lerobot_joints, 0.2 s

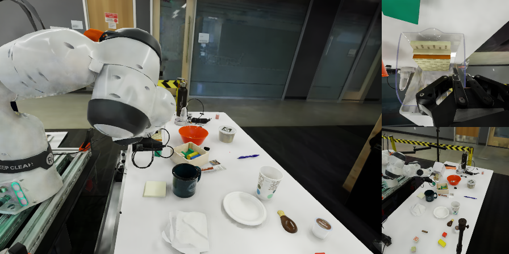R joints -34 74 50 -147 -29 198 -76, 296 417 73, -8 84 -54, -100 -9 0, 4. Camera 355 -509 531, 18 90 -40, 98 -16 9
{"j1.pos": -33.7, "j2.pos": 73.6, "j3.pos": 49.7, "j4.pos": -147.2, "j5.pos": -29.2, "j6.pos": 197.8, "j7.pos": -75.5, "grip.pos": 4}

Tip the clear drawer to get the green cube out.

{"j1.pos": -35.1, "j2.pos": 76.9, "j3.pos": 50.7, "j4.pos": -146.3, "j5.pos": -31.2, "j6.pos": 195.5, "j7.pos": -76.4, "grip.pos": 0}
